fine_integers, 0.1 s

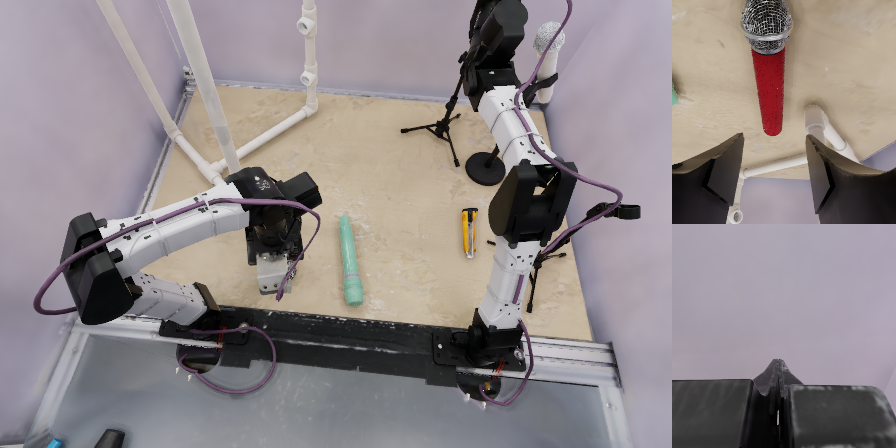R 644 -254 420, 94 -19 29, -20 -98 2, 0. L 184 161 133, 8 4 -100, -26 97 2, 56. Camera -161 10 869, 46 3 -89, 9 -100 2
64411,-25407,41978,17707,-1637,23769,0,18419,16132,13319,-3993,30296,476,5574

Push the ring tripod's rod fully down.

64919,-25394,33921,18911,-1445,22526,0,18419,16133,13325,-3993,30285,449,5584
